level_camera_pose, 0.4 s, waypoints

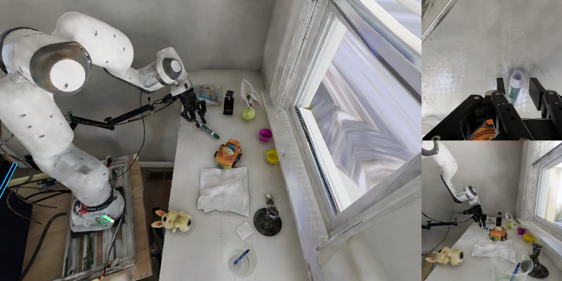R -45 697 677, 41 80 -43, 71 1 71, 35. Camera 720, 0 77 63, 100 0 0
R489674419541580457571501571035

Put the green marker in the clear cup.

R490676419542581459571500571032
